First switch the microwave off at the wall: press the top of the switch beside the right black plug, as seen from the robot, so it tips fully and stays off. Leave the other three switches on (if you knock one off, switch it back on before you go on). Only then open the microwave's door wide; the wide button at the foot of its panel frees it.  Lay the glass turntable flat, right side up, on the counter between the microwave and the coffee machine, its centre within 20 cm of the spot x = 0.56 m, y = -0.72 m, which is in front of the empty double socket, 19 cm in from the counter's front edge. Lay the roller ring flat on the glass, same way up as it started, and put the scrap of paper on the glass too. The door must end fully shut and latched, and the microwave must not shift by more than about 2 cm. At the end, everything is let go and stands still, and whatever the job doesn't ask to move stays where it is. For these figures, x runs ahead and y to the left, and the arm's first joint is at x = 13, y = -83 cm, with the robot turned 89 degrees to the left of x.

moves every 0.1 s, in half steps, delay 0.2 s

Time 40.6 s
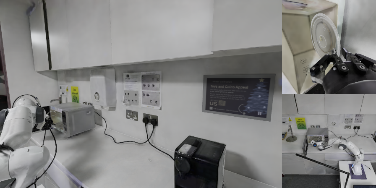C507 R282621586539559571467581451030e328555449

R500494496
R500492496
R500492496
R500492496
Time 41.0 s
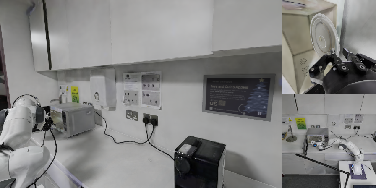C507 R282622586539559571467581451033e328555449

R501492498
R504492500
R504494501
R503496503
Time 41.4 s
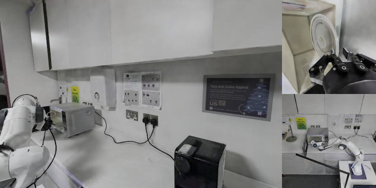C507 R282622585539558571466581452033e328554448

hold
R497502503
R495502502
R495502502
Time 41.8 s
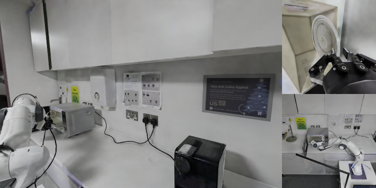C507 R283621585540557572467582453033e328553448

R497502503
hold
hold
hold
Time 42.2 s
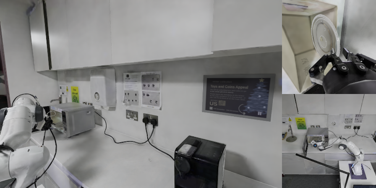C507 R282621585539557572467582453033e328553448

R507504505510498491500
R516508508520496482500
R522514509527496474500
R525520508531496471500
R519518512527496476500
R517514517524498482500
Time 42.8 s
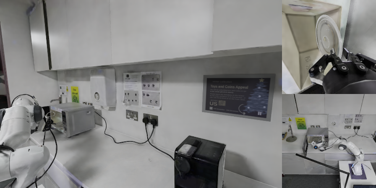C507 R285621587542546578476589461033e326553447

R513508522520500487500
R512504524517500490500
R507502520513502494500
R501500513508502497500
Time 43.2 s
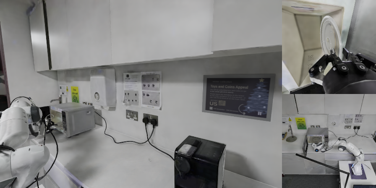C507 R288623589544533584485595471033e323555446

R494500510505502498466
R493498508505502498466
R491498507505502498470
R493500508505502498480
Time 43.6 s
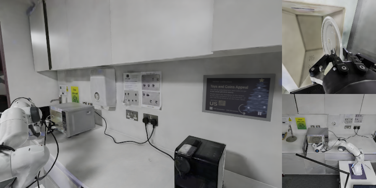C507 R289623590545530584486596474025e323557446

R496498509503502497490
R498492510503502497492
R499490508503502499492
R500488506503502499492
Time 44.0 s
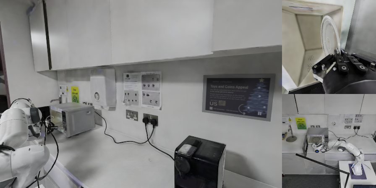C507 R288625590545529585487596474008e322558447

R500488504
R501488503
R502488501
R502488501
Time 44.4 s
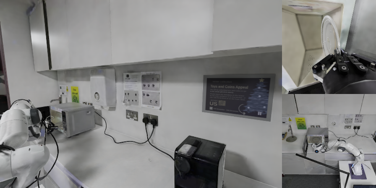C507 R288625591545528585487596476008e322559447

R501474498503500497492
R500460496509500495492
R500448496514500493492
R500438494517500490491
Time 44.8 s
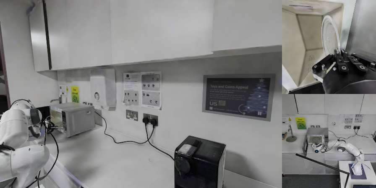C507 R288624591546527585487596476009e322560447

R499434491519498490491
R500434489519498490490
R500450489514498493489
R504464489509498495489
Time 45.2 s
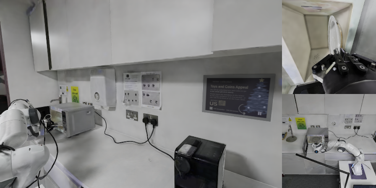C507 R287618591547520586491598483011e321559446

R507478488
R511486489
R511488489
R511488489
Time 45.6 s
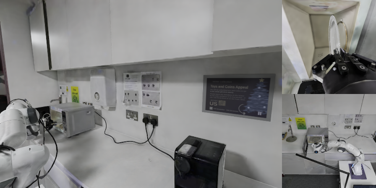C507 R286614591547515587493599486011e320558445

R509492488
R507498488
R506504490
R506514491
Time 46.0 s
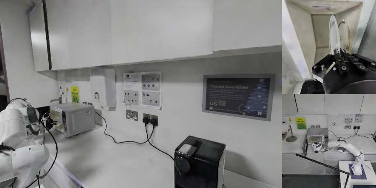C507 R287611591547513587494599488012e320557444

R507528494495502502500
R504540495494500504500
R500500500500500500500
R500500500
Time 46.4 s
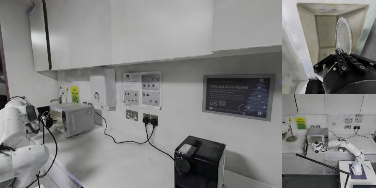C507 R288608590547511587495599490000e320554443

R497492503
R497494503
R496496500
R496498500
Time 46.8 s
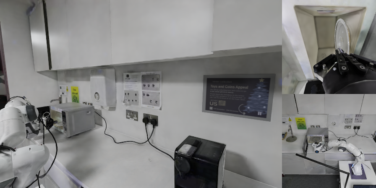C507 R289609590547511587495599490000e320554443

R496498500
R496498500
R497498501
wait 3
R495504502489500506514
R492510503480500512505
R488516504469500518508
R484520507461500521500
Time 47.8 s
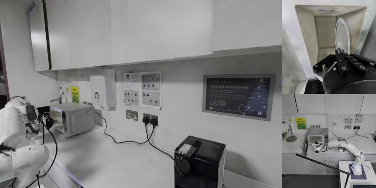C507 R288608590547512587494599490007e320554443

R485520511459500522509
R483520515457498522505
R483524517457498522509
R480526518458496524505
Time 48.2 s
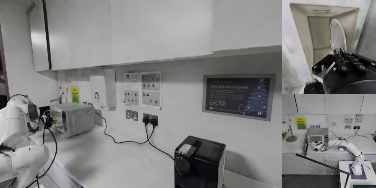C507 R287610589547528584485596477013e323552444

R480526518458496524509
R479526520460496525505
R483522521471494519505
R487520523480494512500
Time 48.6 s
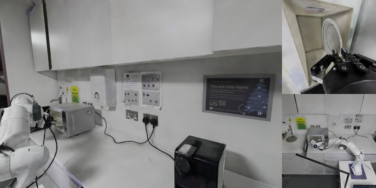C507 R286612588544547576475588460023e326552446

R492526527488496508500
R495532530491496505500
R499534536491496505500
R502534539491496505500
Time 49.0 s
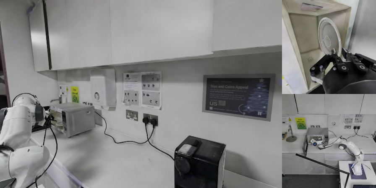C507 R285613589542554573472584454026e328553448

R501528535493496506500
R499524534493496506500
R496520531493494506500
R496518531493494506500
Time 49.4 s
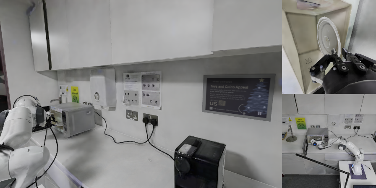C507 R286616591542555572472584453026e328557450

R496520531493494506500
R498518527493496506500
R495518524493496506500
R494516521493496506500
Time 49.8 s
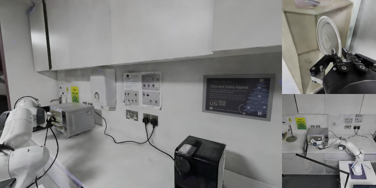C507 R287617593542554573472584453026e328558450

R495514519493496506500
R495512519493496506474
R495512517493496506474
R495508517494496504477
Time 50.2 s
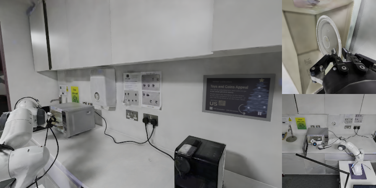C507 R287618593542555572472584453024e328560451

R497498518499496504487
R497492514499496502493
R495492507501498503493
R495494502502498501493
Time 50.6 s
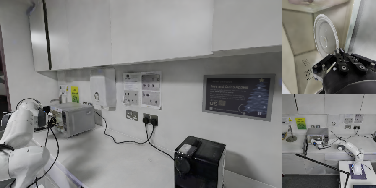C507 R287620595540558571471582450007e328562452

R496494500
R496494499
R496494499
R497496497
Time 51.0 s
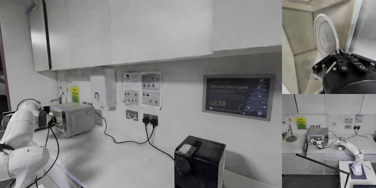C507 R287620596539558572471581450007e329563453

R498492495
R496490494
R495486491
R495484490
R495484490
R495484490
R495484490
R495484490
R495484490
R497486490
R499488491
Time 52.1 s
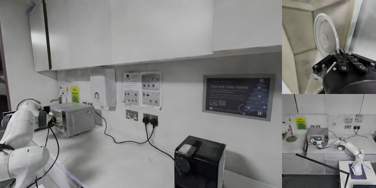C507 R286619596538558572470582450007e329563453

R506492491
R507496492
R510500495
R510502497
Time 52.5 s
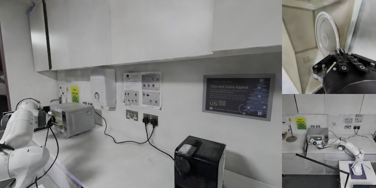C507 R284617595538558573471582450006e328562452

R512502498
R511502500
R511502500
R508502501
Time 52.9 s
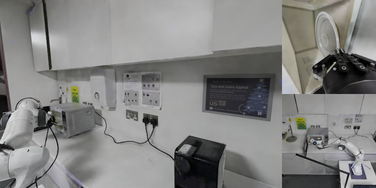C507 R284617595538558572471582450006e328561452

R507500503
R505500504
R503500503
hold
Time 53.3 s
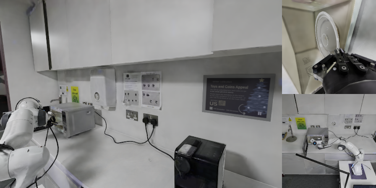C507 R285617594539558572472582450006e328561452

hold
hold
hold
hold
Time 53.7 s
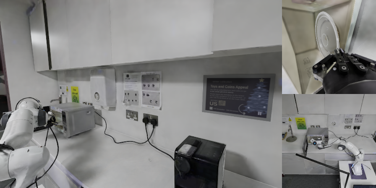C507 R286617594539558572471582450006e328561452

hold
R494500493
R489500485
R484500474
R479500466
R476500458
R475502456
R481502462
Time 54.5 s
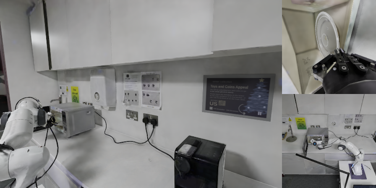C507 R285618593539557572471582451006e328559451

R484504464
R487506467
R487508467
R488510471
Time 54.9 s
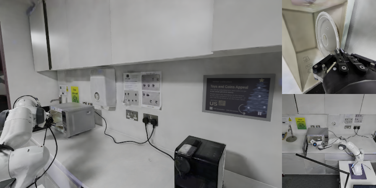C507 R283617590539556573471582451006e328556449

R489508474
R489508479
R490512481496500500514
R491516484496500500510
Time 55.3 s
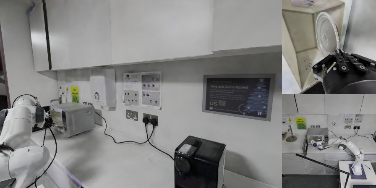C507 R282618588539556573471583452006e328555449

R491520484497500501526
R491520484497500501517
R493518486497500501515
R492514488497500501507
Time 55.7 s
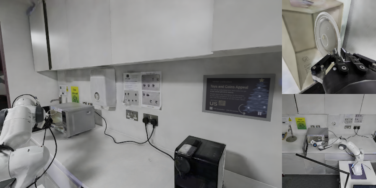C507 R282619587539557573471582451022e328555448

R494512489
R494512489
R494512489
R492512488
R493512491
R495508491
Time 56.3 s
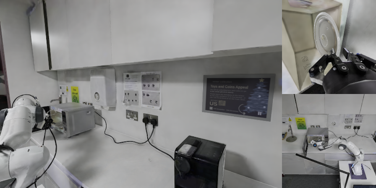C507 R282619587539557572471582451033e327554448

R498504495
hold
hold
hold
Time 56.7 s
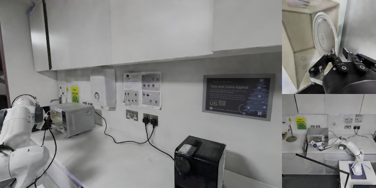C507 R281620586539557572471582451033e327554448

hold
hold
hold
hold
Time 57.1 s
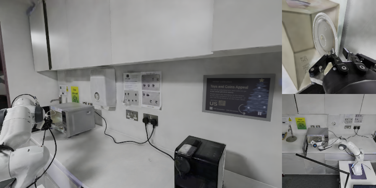C507 R281620586539557572471582451033e327554448

hold
R507500505509498493500
R514498508518498488500
R519498512528498483500
R521496513533496481500
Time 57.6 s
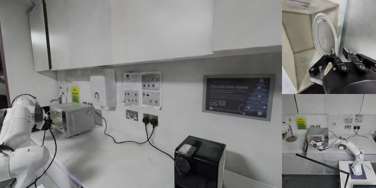C507 R282621586540556572471583451033e327554448

R519496512536496480500
R518494514536494480500
R513496516528494483500
R508500518520496488500
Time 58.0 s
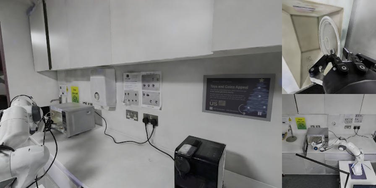C507 R286620587545541579480591464033e324554446

R501500520514496493500
R498502523511496494500
R495504524510496495500
R492504525510496497500
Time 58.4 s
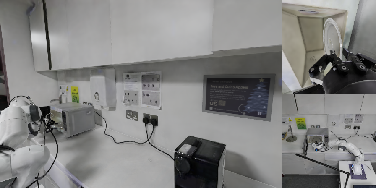C507 R289620588547532582485595471033e323554445

R490504526508496497500
R486504525508496497500
R482502523507494498500
R480502522507494498500
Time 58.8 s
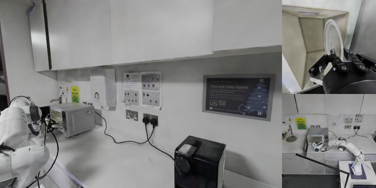C507 R291620589547531582485595473033e323555446

R480502522507494498500
R481502521507494498466
R481502521507494498466
R482504519506496500469
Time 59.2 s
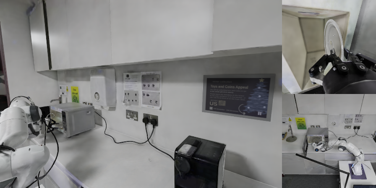C507 R291620589547531583486595473032e323555446

R484498518504496500480
R490494513504498501490
R494488510502498501491
R498488506502500501491
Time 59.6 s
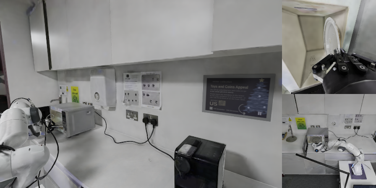C507 R289622591546529584487596475009e323558447

R500488504
R504488501
R504488501
R503488499
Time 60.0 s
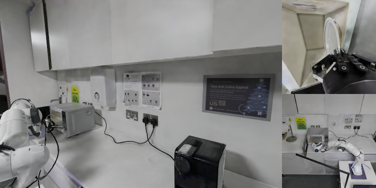C507 R288622592545528585486596475009e322559447

R503488499
R501490498
R501490498
R501490498
R501492496
R501492496
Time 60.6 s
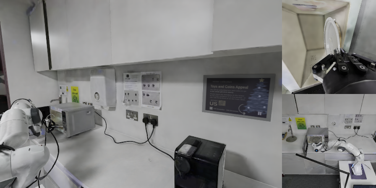C507 R289622592545528584486596475009e323559447

R501494496
R503494497
R504496495
R502496494
R502498494
R501500496
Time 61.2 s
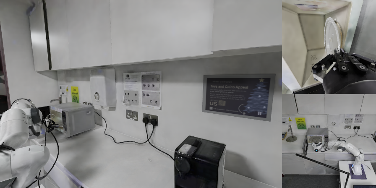C507 R289621593545528585486596476009e323559447

R501502496
R501502496
R501502496
R501502496
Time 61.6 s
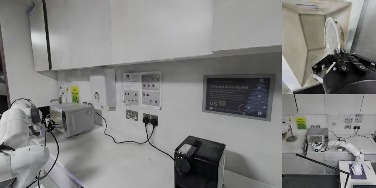C507 R289620592546528584487596476009e323559447

R501502496
hold
hold
hold
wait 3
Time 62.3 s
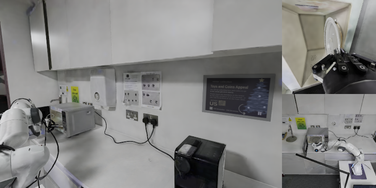C507 R289621592546528584487596475009e323558447

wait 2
R498502493
R497500486
R495500479
R494498476
R497498480
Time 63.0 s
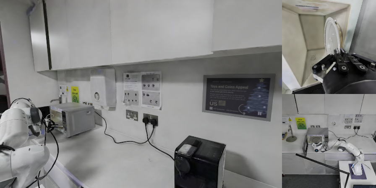C507 R289621591546528584487596475009e323558447

R498498482
R498498482
R500498483
R501498487
